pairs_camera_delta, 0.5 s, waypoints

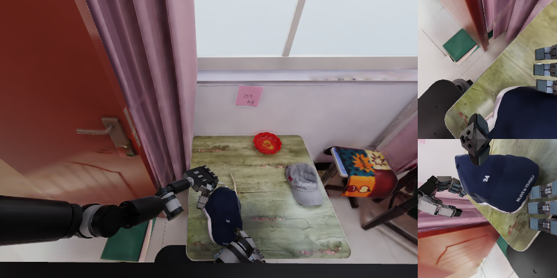R 100 440 874, -40 -58 71, 52 -78 -35, 105, tips -112 -44 143, -153 -164 133, -127 -185 134, -101 -204 127. L -42 298 991, -36 85 38, 0 -40 92, 114, tips -111 41 144, -162 176 127, -136 197 129, -110 216 121. Base. Camera 1088, 0 -66 -75

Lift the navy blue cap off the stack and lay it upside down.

R: position x=-2 y=-2 z=+2 rotation rx=+0.1 ry=-0.1 rz=+0.0 grip=-1 thumb thumb_x=+0 thumb_y=+0 thumb_z=+0 index index_x=-1 index_y=-1 index_z=-2 middle middle_x=+0 middle_y=+0 middle_z=+0 ring ring_x=+0 ring_y=+0 ring_z=+0 | L: position x=+1 y=+4 z=-1 rotation rx=-0.1 ry=+0.0 rz=-0.4 thumb thumb_x=+0 thumb_y=+0 thumb_z=+0 index index_x=+0 index_y=+0 index_z=+0 middle middle_x=+1 middle_y=-1 middle_z=+0 ring ring_x=+0 ring_y=+0 ring_z=+0 | base forward=+0 left=+0 turn_left=+0.0
